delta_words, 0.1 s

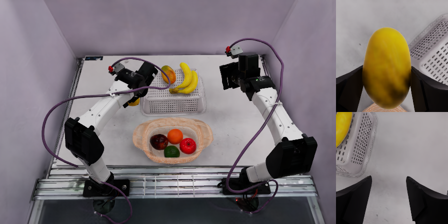R 257 721 582, -13 61 78, 96 -13 26, 56. L -189 751 521, -51 69 51, 68 -3 73, 69. Camera 959, -2 86 50, 100 2 0

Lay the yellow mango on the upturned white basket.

R right 22 down 8 near 27 tipnear 2 ccw 6 tipleft 3 open 1 L right 28 up 1 away 28 cw 5 close 41
